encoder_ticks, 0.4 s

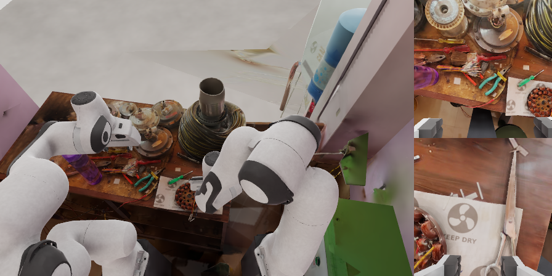R joints 55 11 -8 -162 15 173 76, 258 -61 58, 0 1 -100, 2 -100 -1, 36. L joints -1 -39 0 -158 -1 120 45, 333 300 319, 2 -1 -100, -1 -100 1, 78. Camera -167 -43 1105, 56 0 -83, -3 -100 -2
2675,2173,1961,207,2218,4015,2917,36,2036,1607,2045,254,2039,3411,2558,78

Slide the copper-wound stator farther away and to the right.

2799,2197,1898,290,2128,3932,3069,36,2036,1607,2045,254,2039,3411,2558,78
